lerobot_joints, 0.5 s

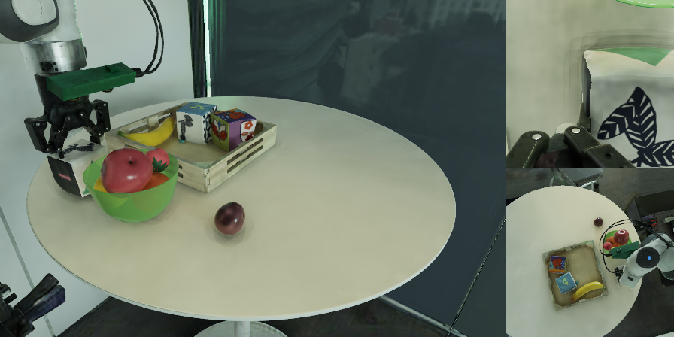R joints 3 6 17 -145 -5 150 -67, 428 162 60, -1 0 -100, -100 -5 1, 70. Camera 147 -429 368, 72 49 -49, 57 -82 3
{"j1.pos": 3.2, "j2.pos": 5.8, "j3.pos": 16.6, "j4.pos": -145.4, "j5.pos": -4.9, "j6.pos": 150.3, "j7.pos": -67.4, "grip.pos": 79}

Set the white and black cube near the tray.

{"j1.pos": 3.2, "j2.pos": 6.0, "j3.pos": 16.3, "j4.pos": -145.4, "j5.pos": -5.4, "j6.pos": 151.0, "j7.pos": -66.8, "grip.pos": 100}
